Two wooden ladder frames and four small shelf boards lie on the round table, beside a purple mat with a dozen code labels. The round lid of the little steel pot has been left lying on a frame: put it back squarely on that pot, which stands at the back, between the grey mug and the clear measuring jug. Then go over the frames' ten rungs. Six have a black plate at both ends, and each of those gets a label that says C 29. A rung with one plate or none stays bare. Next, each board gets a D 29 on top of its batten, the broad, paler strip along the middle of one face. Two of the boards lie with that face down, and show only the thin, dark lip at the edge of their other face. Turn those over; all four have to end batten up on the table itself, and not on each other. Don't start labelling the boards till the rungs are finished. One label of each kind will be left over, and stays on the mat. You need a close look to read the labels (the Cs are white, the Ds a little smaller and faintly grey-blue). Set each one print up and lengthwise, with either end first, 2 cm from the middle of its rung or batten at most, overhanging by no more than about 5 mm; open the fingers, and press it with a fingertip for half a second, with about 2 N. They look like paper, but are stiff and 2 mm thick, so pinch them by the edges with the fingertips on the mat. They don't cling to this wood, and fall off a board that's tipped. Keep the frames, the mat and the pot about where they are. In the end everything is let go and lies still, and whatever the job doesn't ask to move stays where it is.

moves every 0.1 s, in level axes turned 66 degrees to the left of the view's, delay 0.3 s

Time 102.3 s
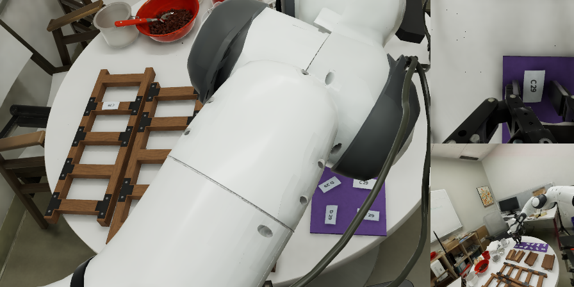C516 R567614413500600500404500472038e461495398

R499501500500500501488
R499501500500500501488
R499492500500500501488
R499483500
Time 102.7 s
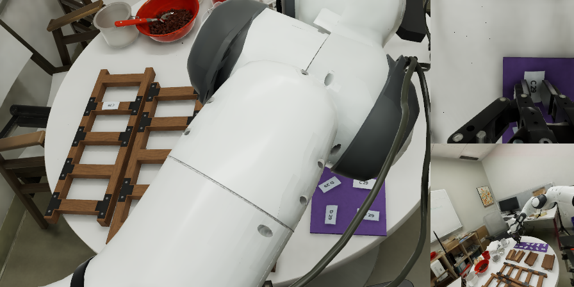C516 R567614413500600500404500472020e461494399

R496459506
R494435512
R483429537
R468432558
R454452576499501504490
R445472584498501504490
R443486585498502504490
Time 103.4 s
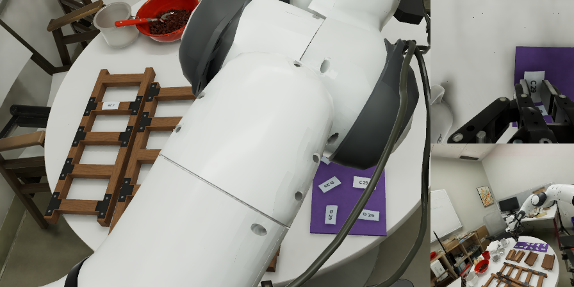C516 R570603418503600501404503472020e460489400

R445492583498502503490
R448494579498502502490
R452493577498502501490
R454490576498503500490
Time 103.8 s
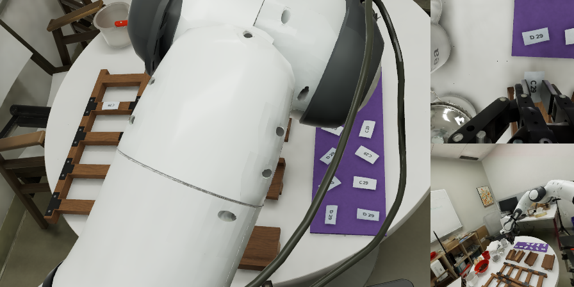C516 R560597444501600501405501470020e459479408

R456487576497503500490
R457485576497502500490
R458484575497502499490
R463489566497502499490
